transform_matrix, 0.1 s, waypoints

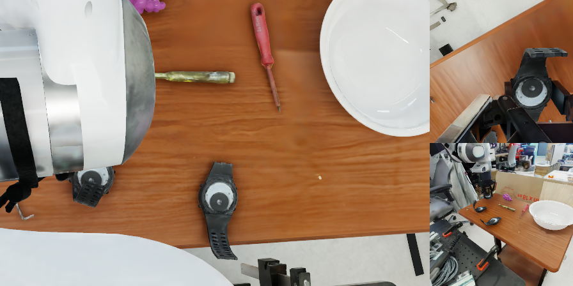R 607 192 43, -1 0 -100, 90 -43 0, 49. Camera 445 198 719, 11 -27 -96, -3 -96 27
matrix: 0.431 0.902 -0.006 0.607 0.902 -0.431 -0.005 0.192 -0.007 -0.004 -1.000 0.043; gripper: 0.049

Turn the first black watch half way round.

matrix: 0.950 0.311 -0.010 0.604 0.311 -0.950 0.003 0.192 -0.008 -0.006 -1.000 0.042; gripper: 0.009
